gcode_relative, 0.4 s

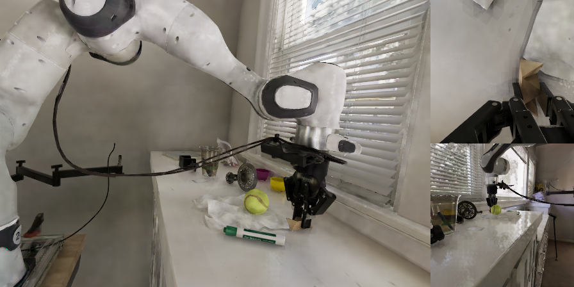R 668 -141 18, -2 1 -100, -12 99 1, 25. Camera 310 -578 246, 29 95 -13, 96 -28 9

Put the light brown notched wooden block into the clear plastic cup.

G91 G1 X0.2 Y-0.2 Z-0.3 A0.0 B-0.1 C0.3 S0.1
